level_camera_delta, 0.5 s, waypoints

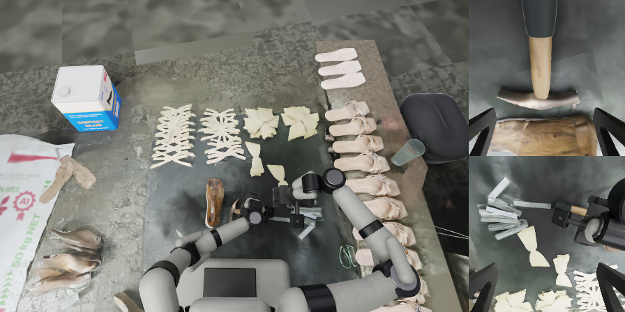R 218 989 282, -2 100 -2, -100 -2 2, 89. L 79 1290 332, -17 98 4, -25 0 -97, 88. Camera 1387, 2 90 43, 100 -2 0

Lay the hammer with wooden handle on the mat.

R500497503501499500500 L502499499500501499501
